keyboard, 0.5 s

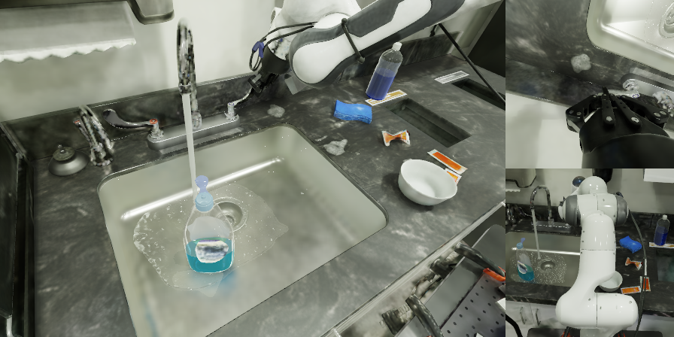R 46 388 683, -25 90 35, -67 9 -73, 0. Camera 467, 6 71 70, 100 -8 0

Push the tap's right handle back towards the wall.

> a7 f1 w7 x1
